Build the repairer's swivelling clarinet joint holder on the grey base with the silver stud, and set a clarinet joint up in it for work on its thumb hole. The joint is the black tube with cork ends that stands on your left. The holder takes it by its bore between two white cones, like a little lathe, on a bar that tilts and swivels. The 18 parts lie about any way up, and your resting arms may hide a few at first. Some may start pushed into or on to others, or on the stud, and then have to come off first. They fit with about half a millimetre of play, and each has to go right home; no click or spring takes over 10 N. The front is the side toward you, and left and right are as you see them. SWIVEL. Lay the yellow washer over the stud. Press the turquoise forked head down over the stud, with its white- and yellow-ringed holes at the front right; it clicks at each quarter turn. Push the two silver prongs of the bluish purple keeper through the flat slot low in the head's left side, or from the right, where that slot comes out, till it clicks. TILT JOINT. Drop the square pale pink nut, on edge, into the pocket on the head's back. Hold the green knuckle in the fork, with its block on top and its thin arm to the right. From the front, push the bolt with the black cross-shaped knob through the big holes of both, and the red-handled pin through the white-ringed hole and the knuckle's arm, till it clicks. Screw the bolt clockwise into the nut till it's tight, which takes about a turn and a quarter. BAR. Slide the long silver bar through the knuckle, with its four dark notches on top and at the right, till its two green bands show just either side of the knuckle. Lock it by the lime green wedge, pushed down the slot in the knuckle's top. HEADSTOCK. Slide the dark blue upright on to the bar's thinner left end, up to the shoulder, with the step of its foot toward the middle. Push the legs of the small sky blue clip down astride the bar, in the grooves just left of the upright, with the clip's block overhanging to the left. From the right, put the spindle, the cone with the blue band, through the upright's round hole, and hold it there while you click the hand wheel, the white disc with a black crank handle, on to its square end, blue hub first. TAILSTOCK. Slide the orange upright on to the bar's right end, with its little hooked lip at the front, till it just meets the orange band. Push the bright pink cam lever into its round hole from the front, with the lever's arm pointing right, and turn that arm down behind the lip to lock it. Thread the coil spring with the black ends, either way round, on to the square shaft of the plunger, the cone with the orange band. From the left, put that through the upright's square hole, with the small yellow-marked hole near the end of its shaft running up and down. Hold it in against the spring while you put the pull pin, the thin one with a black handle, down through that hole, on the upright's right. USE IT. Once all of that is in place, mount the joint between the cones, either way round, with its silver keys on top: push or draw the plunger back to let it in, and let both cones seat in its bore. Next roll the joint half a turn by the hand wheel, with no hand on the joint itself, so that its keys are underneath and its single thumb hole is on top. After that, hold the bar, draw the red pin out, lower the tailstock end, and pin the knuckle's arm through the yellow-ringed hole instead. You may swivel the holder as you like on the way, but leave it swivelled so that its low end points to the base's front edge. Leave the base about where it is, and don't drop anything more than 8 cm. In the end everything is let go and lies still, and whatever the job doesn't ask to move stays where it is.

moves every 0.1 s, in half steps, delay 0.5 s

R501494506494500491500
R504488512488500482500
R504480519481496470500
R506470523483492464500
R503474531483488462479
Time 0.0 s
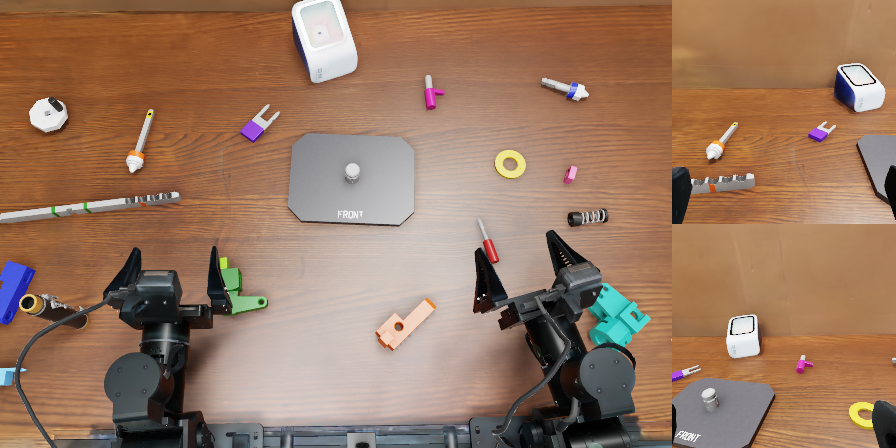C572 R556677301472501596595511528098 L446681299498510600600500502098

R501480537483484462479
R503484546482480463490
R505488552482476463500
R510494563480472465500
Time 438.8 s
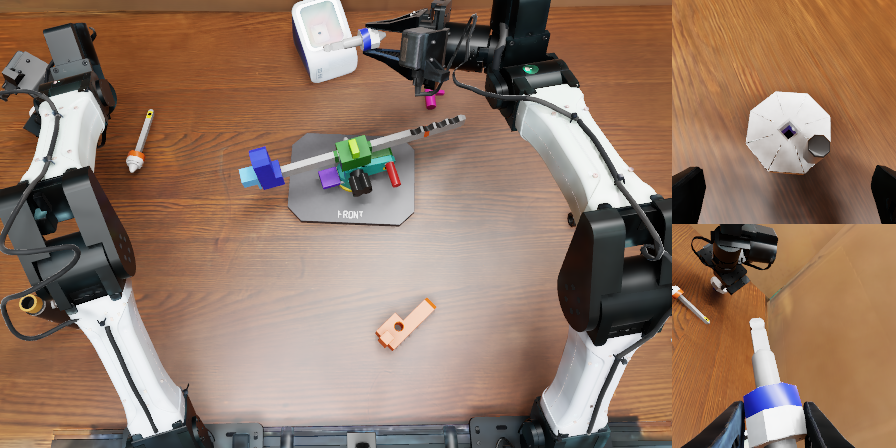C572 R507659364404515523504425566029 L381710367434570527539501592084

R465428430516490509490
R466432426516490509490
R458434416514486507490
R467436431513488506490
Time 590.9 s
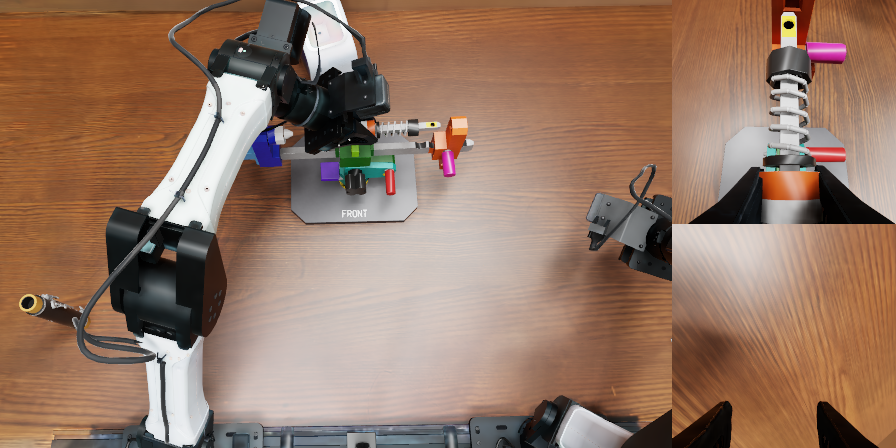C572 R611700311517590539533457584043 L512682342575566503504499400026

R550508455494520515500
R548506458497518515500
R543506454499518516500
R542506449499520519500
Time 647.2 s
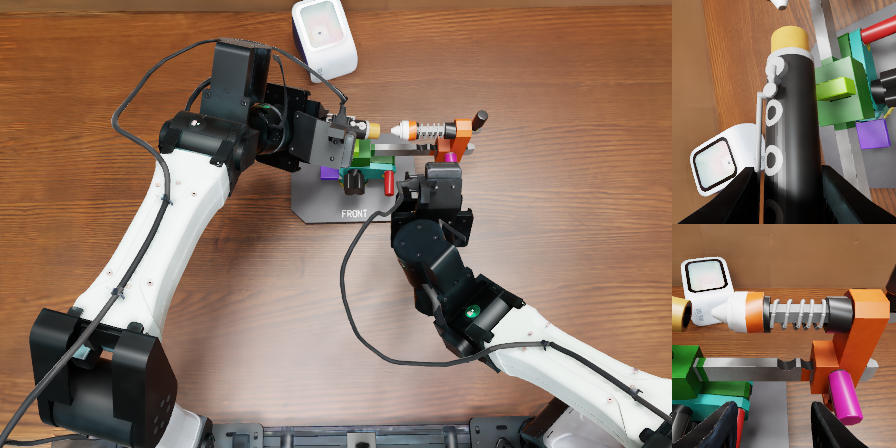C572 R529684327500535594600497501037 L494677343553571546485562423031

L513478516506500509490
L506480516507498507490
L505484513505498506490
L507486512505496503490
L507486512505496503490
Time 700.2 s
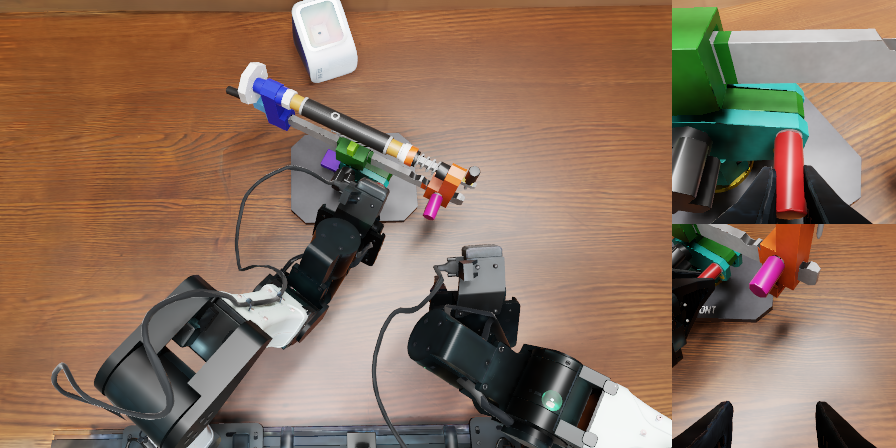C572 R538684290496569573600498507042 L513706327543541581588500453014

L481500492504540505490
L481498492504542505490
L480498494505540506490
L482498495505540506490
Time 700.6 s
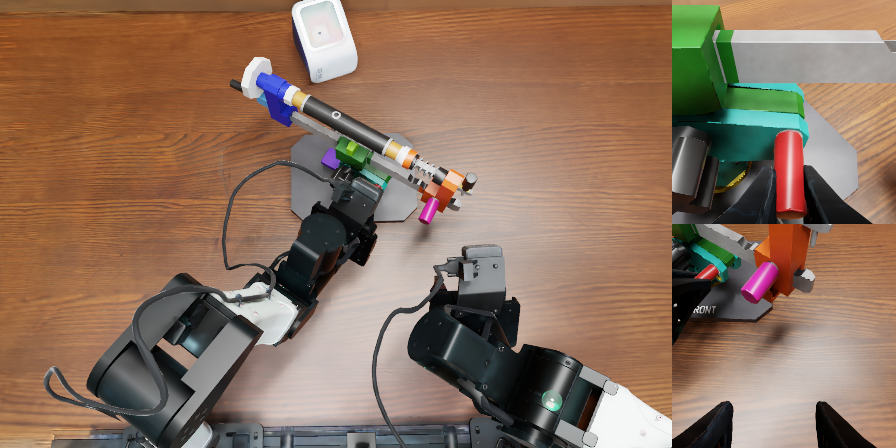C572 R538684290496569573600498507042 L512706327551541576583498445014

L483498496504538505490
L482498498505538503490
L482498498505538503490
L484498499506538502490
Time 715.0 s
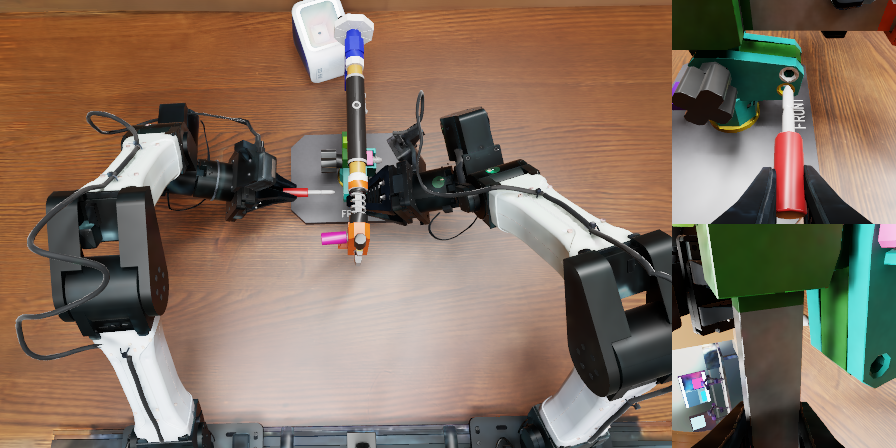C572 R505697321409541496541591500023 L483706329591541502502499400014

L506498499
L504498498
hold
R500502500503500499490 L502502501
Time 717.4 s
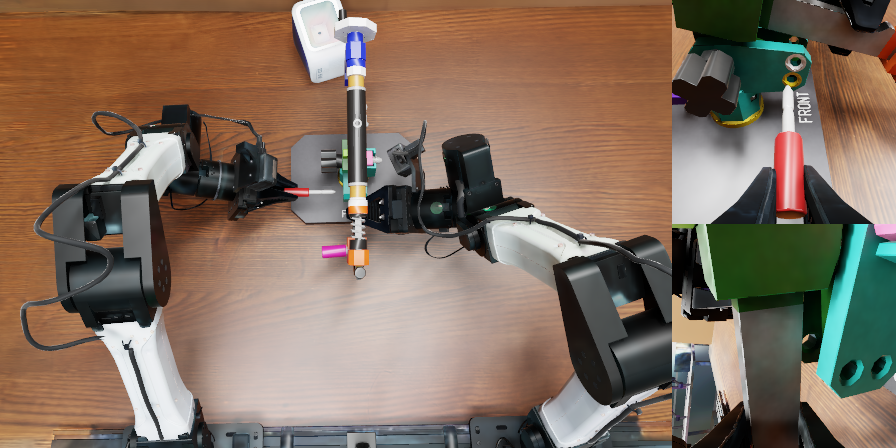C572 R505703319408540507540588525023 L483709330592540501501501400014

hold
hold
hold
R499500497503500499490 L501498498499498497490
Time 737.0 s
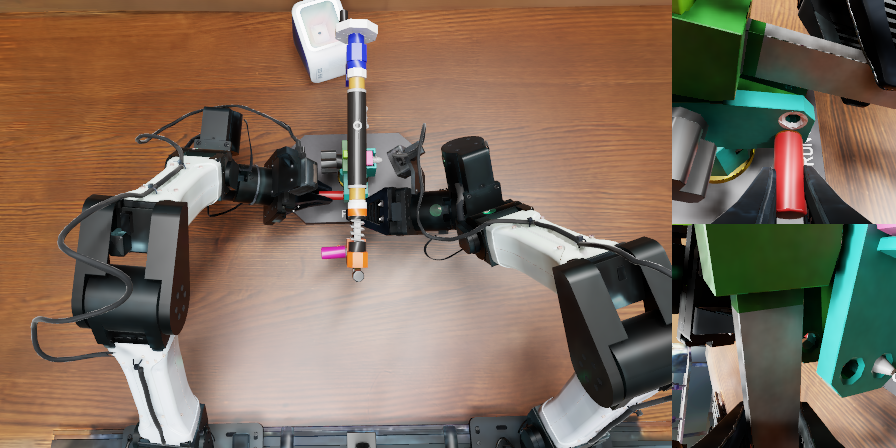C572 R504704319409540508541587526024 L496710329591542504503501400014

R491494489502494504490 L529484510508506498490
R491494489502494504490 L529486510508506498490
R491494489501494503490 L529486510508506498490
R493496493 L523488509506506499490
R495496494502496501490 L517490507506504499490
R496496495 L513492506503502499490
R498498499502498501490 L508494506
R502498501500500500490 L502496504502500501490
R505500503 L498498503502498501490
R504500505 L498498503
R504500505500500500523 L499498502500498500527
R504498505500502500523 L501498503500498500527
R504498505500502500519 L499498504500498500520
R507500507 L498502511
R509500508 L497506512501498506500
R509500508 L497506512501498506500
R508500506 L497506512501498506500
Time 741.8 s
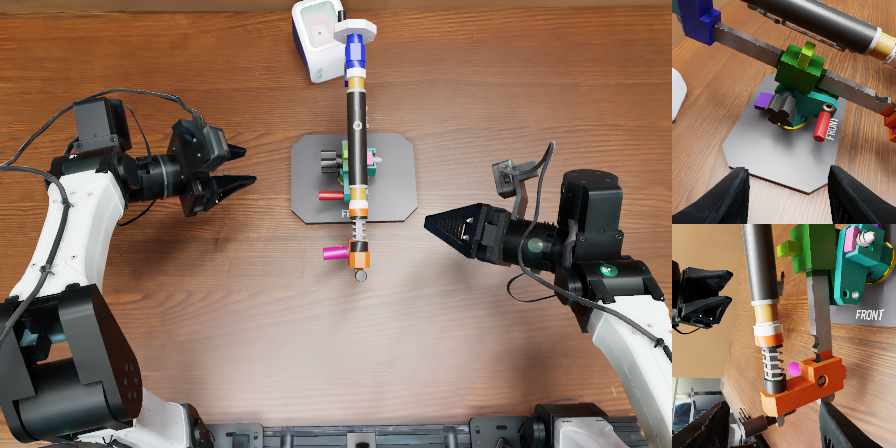C572 R531679307414538533545587518045 L468683330584542533535502406040

R509514487494508498500 L498502496
R506516492495506497500
R503518495494506498500
R503518495494504498500
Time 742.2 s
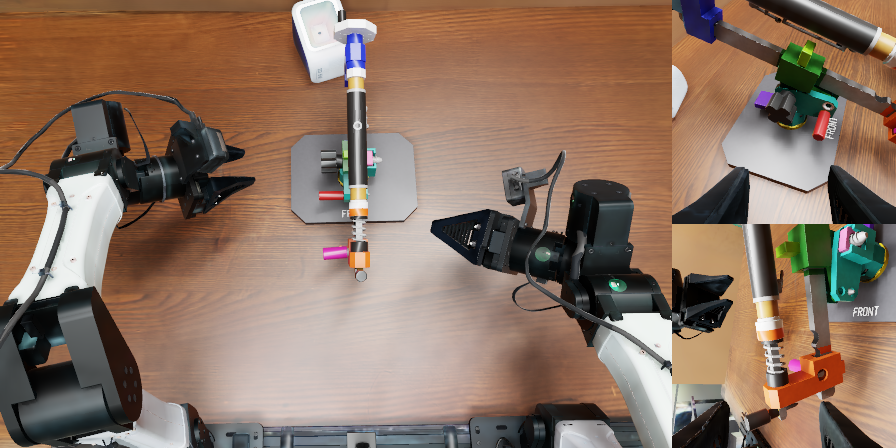C572 R533678305415539536546588515045 L468683329584542534536502407040

R503518495494504498500
R502516497
R502514497
R501508498
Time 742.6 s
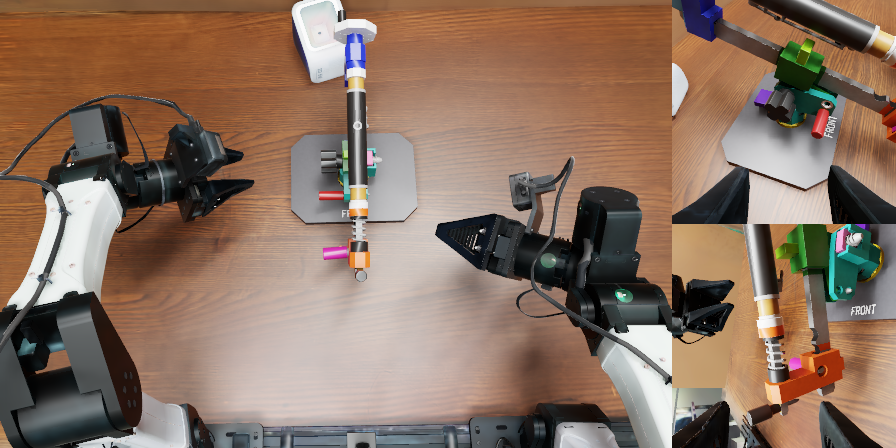C572 R534677304416538538546588514045 L467684328584542534537502407040

hold
hold
hold
hold
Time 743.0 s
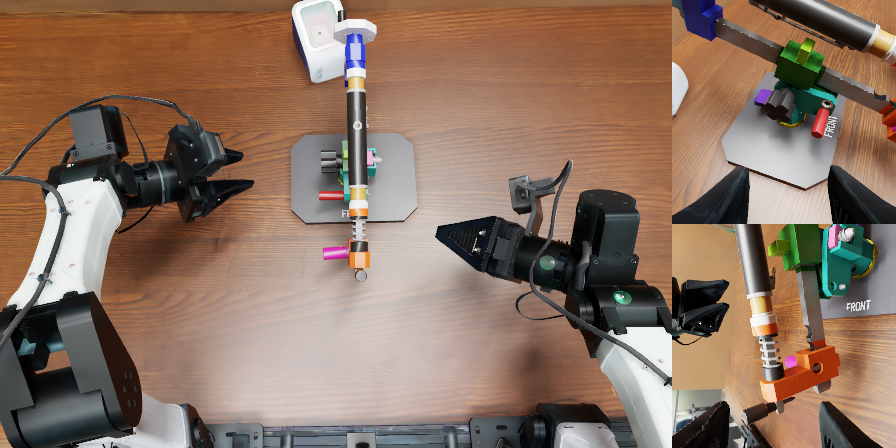C572 R534679303416540538547588511045 L467684328584542534537502407040

hold
hold
hold
hold
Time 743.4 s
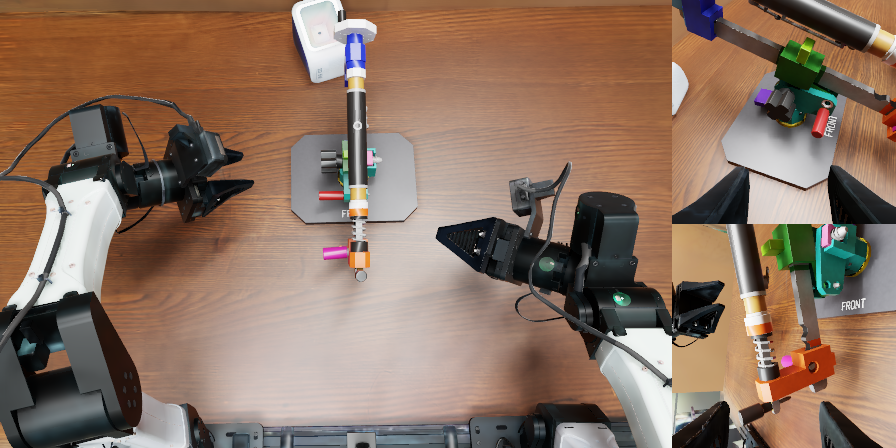C572 R535680303417540538547588510045 L467684328584542534537502407040

hold
hold
hold
hold
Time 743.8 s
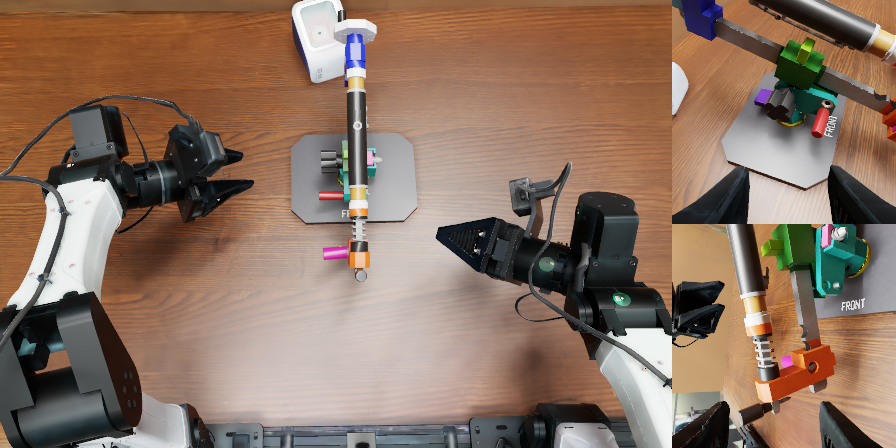C572 R535680303417540539547588510045 L467684328584542534537502407040

hold
hold
hold
hold
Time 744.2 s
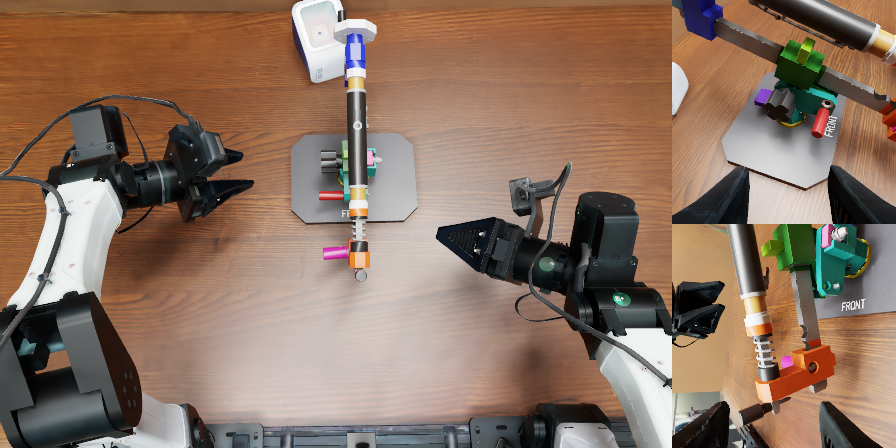C572 R535680303417540539547587510045 L467684328584542534537502407040

done
